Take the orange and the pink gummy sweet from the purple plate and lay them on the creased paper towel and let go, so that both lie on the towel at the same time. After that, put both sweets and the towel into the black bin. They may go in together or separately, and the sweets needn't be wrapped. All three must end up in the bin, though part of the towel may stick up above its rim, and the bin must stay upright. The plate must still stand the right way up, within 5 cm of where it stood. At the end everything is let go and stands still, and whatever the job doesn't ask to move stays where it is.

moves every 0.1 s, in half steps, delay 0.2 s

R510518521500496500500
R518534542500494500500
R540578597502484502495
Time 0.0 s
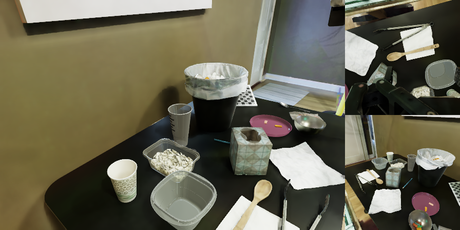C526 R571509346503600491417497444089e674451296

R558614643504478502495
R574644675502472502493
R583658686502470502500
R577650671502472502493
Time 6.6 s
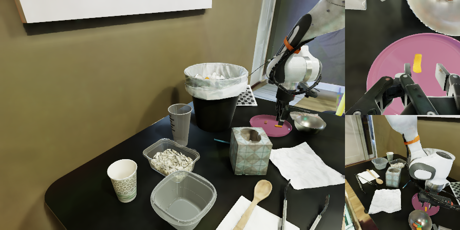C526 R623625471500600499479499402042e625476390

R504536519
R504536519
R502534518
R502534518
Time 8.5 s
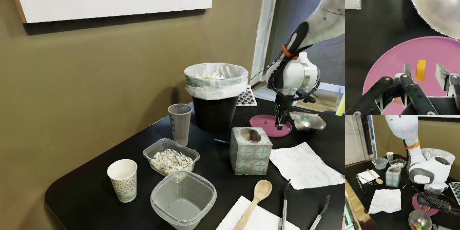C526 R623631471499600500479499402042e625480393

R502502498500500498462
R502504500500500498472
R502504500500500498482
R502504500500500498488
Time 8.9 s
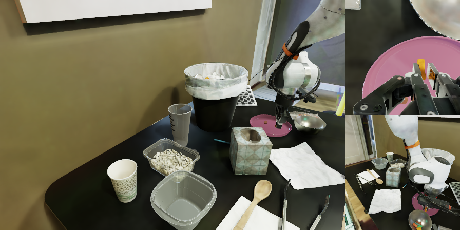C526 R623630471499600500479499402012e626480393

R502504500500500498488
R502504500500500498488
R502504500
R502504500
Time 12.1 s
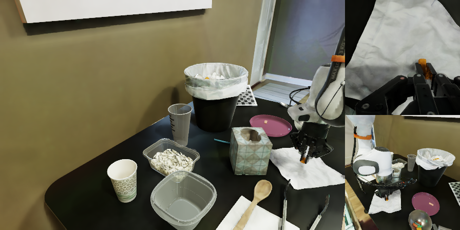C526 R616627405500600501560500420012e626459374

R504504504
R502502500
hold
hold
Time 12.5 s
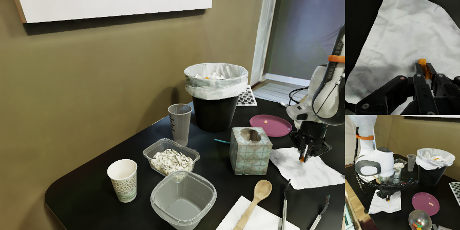C526 R616627406501600500559499419012e626459374

hold
hold
R500504498
R500512498
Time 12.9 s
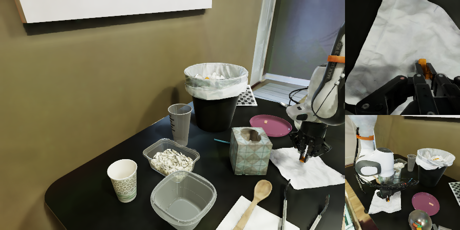C526 R617627406501600499559499420012e626459375

R500512498500500502520
R500510500502500502521
R498506504502500502519
R495504506504500502510
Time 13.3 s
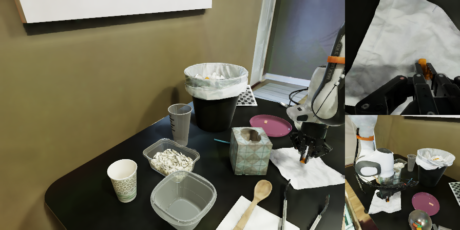C526 R617628405501600499559498420022e626460375

R491502505
R492502503
R494502503
R496502502
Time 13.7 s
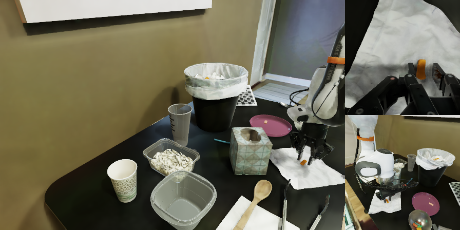C526 R617629406501600499560499420032e626460376

hold
hold
hold
R500472502500496500500
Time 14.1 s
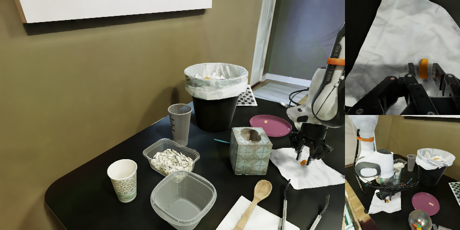C526 R617629406500600500560500420032e626461376

R499444506500490500500
R495398550500478500500
R497356590498466500500
R495376662498460498500
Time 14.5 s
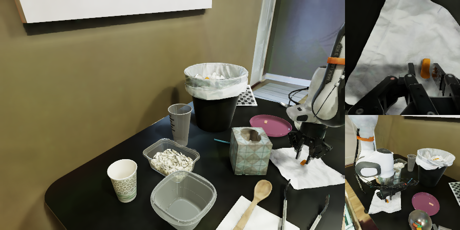C526 R615624409500600500564501423032e629457372

R495414721500456498500
R496460727498458498500
R490504710494460497500
R484528691492464497506
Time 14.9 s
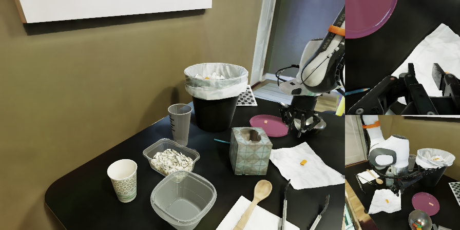C526 R615608439499600504578503437032e635455371

R479536685492464497506
R477536681492464497506
R477530681494466497500
R480540657494472497500
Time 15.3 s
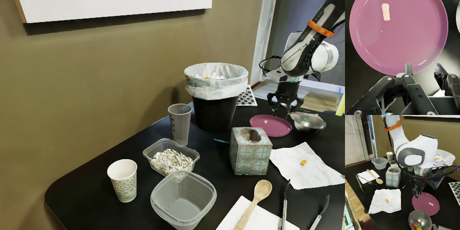C526 R614610463499600503586502450038e637463381

R482554633494476497500
R484568577494486497500
R487576533494496497500
R488556499494500497500
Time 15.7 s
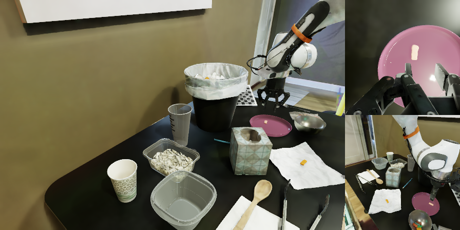C526 R613615483499600503591502459040e637475392

R490528483
R491504487
R491490493
R491488493
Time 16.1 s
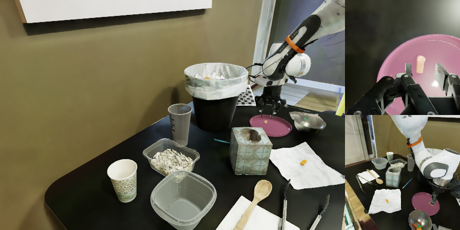C526 R612624483499600500591501459040e637482396

R491488493
R491488493
R491488493
R493490493
R495490493
R499494492
R501496490
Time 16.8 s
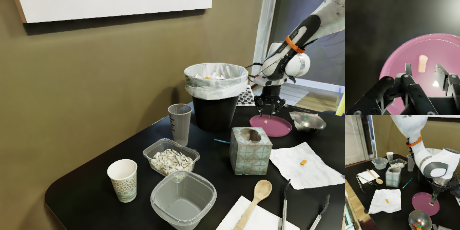C526 R611623483499600501591501459040e637482396

R505498490
R507500491
R509500495
R506500497
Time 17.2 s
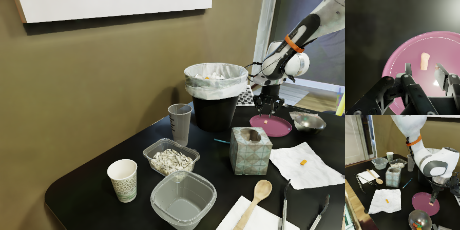C526 R610622482499600501591501459040e636481396

hold
hold
hold
hold
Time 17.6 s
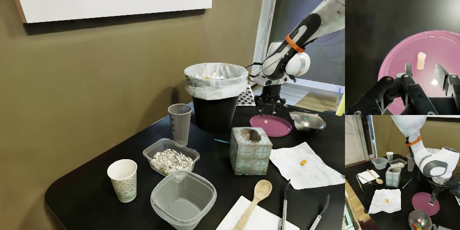C526 R612622482500600500591500459040e636481395

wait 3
R500506502
R500512502500502500500
R500514504
R500520504
R499526506500504500500
R499528506
R497532508
R495536510
R495532512
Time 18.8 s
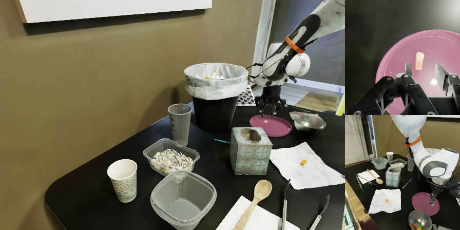C526 R612624481501600499591499458040e636482396

R494534515
R494534517
R494532521
R492534523
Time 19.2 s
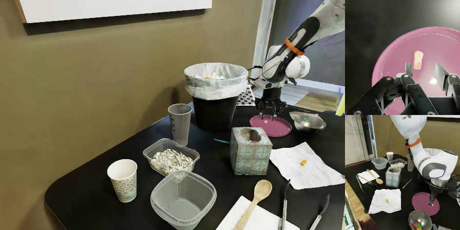C526 R612626480501600498591498458040e636483396

R491536525506500503500
R491536525506500503500
R491538525506500503500
R491538527506500503500
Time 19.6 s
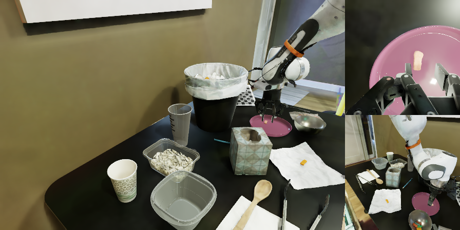C526 R612628479501600498591498458040e636484397

R491536527506500503500
R493536527506500503500
R493538527506500503500
R493536525506500503500
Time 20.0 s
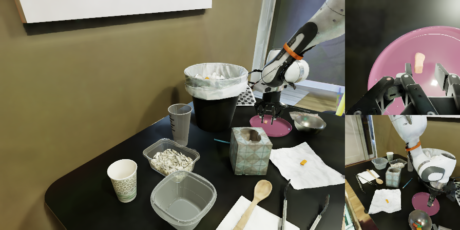C526 R612630479501600497591498458040e635485398

R500500500500500500500
hold
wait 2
R500500500500500500460
R500500500500500500460
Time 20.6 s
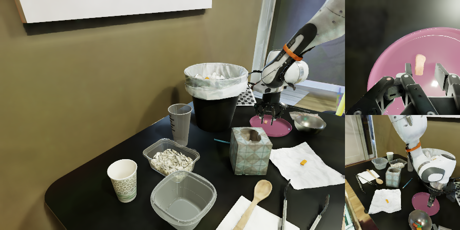C526 R613631479501600497591498458038e635486398

R500502500500500500464
R498504498500500500475
R498504498500500502485
R498504500500500502490
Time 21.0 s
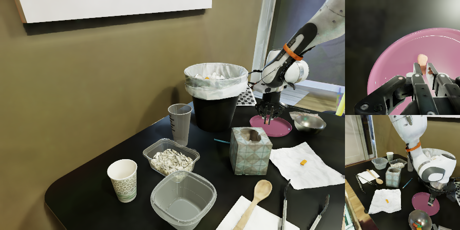C526 R613630480502600497591497458011e636486398

R498504500500500502490
R498504500500500502490
R498504500
R498504500
R498504500
R498504500
R498484498500504502490
R498466498500508500490
R498428478502516500490
R498392460502524500490
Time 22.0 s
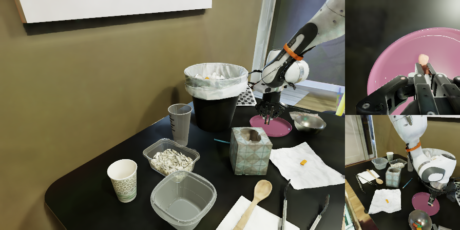C526 R613630479501600497590498457011e636484397

R496380381502534500490
R494382310502544500490
R494424268502544500490
R497462254504542500490
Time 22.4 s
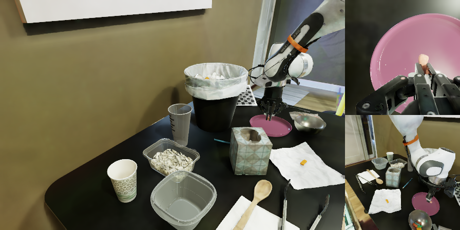C526 R611620470501600497583498445011e636474390

R500480267506540501490
R504484287508540499490
R506486312508540499490
R504484329508538499490
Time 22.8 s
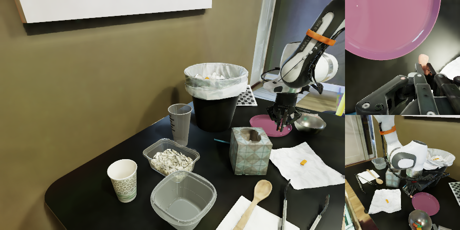C526 R610618434500600496571497430011e634460377

R502508367510530501490
R500532401510524501490
R502546464508512501490
R503554514506502501490
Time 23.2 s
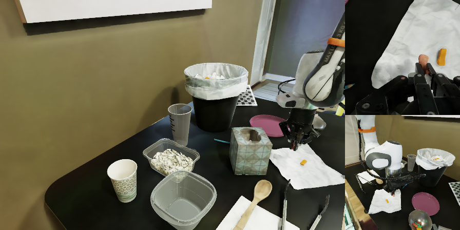C526 R609621408500600497560498420011e630455371

R501540546506498501490
R502526559506498501490
R500514556506498501490
R499506550508498501490
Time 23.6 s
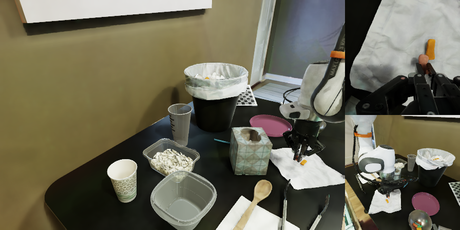C526 R610627405500600497559497419011e627458373

R502502542506498501490
R502502536506498501490
R502502536506498501490
R502502536506498501490
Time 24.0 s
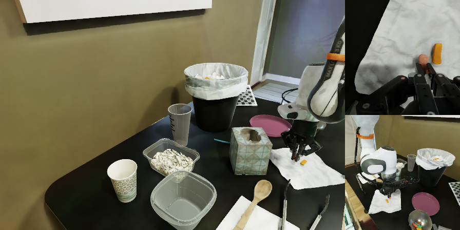C526 R609627407500600498558498419011e626459375

R503502530
R502502520
R499502510
hold
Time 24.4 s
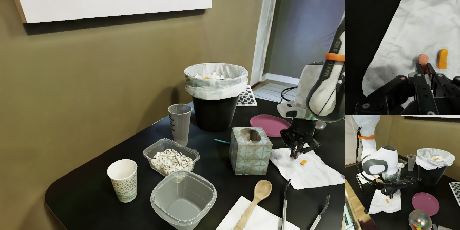C526 R610627411500600500559500419011e626460375

hold
hold
hold
hold
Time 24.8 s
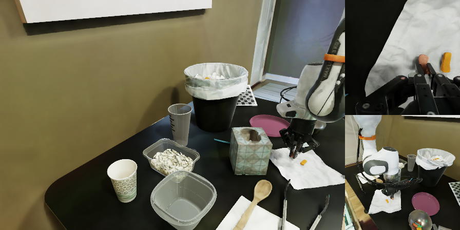C526 R610627412500600500559500420011e626460376

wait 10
R502502498
R502508496
R502510496
R502512496
R502510496500500498514
R502510496500500498511
R502510498500500500510
R502510498
R504508498
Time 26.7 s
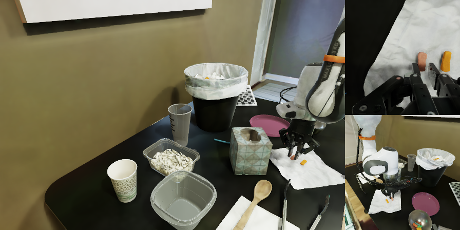C526 R609628411500600500560500420022e625461376

R504506500
R504504502
hold
hold
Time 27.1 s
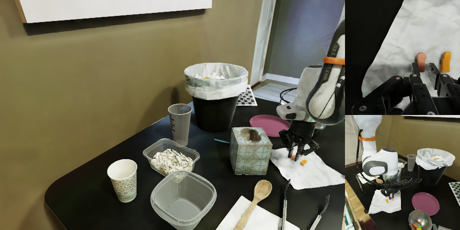C526 R610629411500600500560500420021e625461377

hold
hold
hold
R498478502
R498456500
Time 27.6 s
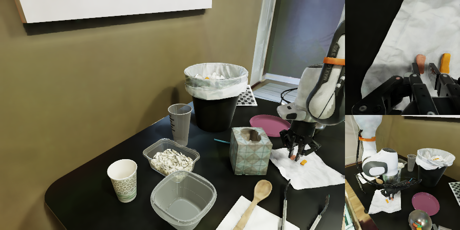C526 R611629411500600500559500419021e626461377

R509450493500500500527
R522446482498498498527
R533472471496498498540
R536500464496498498540
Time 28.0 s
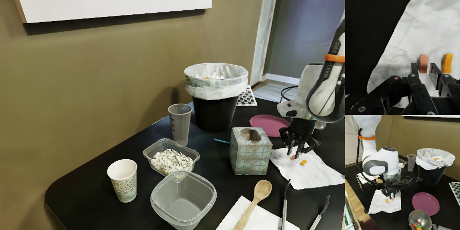C526 R611625412499600502559502419039e627460375

R525524470496498498534
R512540483498498498524
R503534492500496500515
R500522496500496498505
